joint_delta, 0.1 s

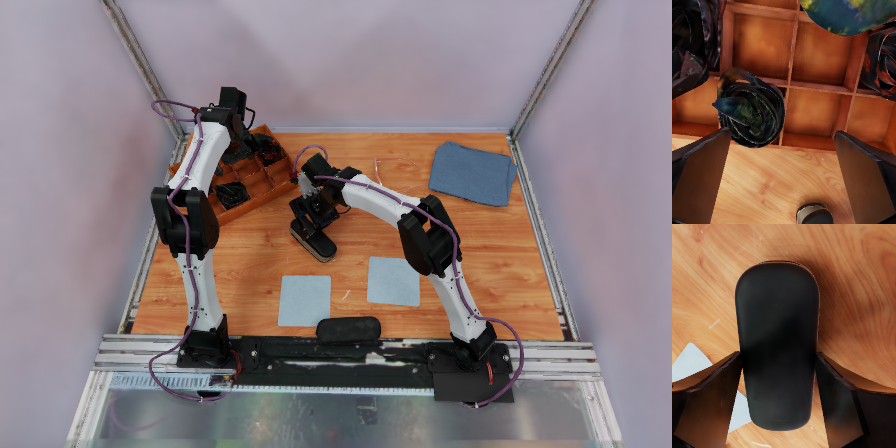R joints 44 131 108 -42 -18 7, 329 91 49, 8 51 -86, 67 -66 -34, 61. L joints -5 122 118 -62 -23 -40, 482 309 153, 40 36 -84, 65 -76 -1, 88. Camera -183 -6 952, 51 3 -86, 2 -100 -2

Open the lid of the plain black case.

R506490496489498504489
